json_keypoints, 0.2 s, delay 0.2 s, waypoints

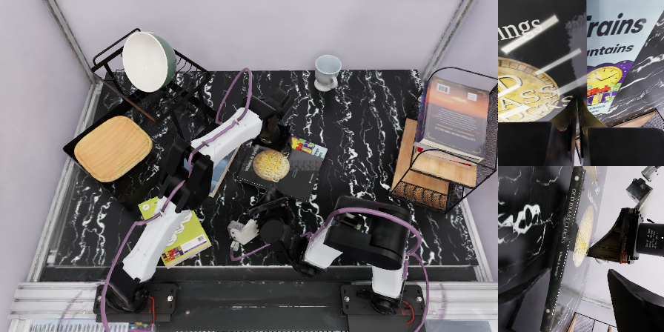R 260 -37 60, 88 36 -31, 29 11 95, 63. L 423 -86 50, 25 -22 -94, 87 -38 32, 0. Camera -172 10 975, 50 1 -86, 1 -100 -1
{"right": {"points": [154.9, -79.7, 97.4, 248.4, -41.2, 20.7, 272.5, -32.1, 99.3]}, "left": {"points": [393.7, -60.2, 163.1, 432.1, -90.3, 53.0, 414.7, -82.7, 46.7]}}

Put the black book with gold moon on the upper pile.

{"right": {"points": [158.0, -80.4, 90.9, 251.5, -42.4, 13.9, 275.8, -33.3, 92.4]}, "left": {"points": [395.4, -61.6, 157.9, 432.1, -90.3, 46.9, 414.6, -82.6, 41.0]}}
